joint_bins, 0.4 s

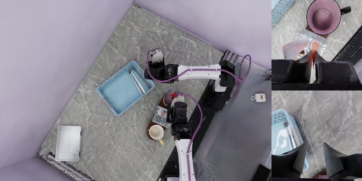R joints 26 106 84 -49 38 60, 397 -203 123, 51 -43 -74, -65 -76 -1, 45. L joints -60 94 81 -48 -3 2, 198 -18 158, 29 -40 -87, -86 -50 -6, 8. Camera 337 130 1233, 8 -15 -99, -86 -50 1

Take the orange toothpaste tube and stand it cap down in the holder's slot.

128 128 128 128 128 128 132 128 126 120 135 128 128 0
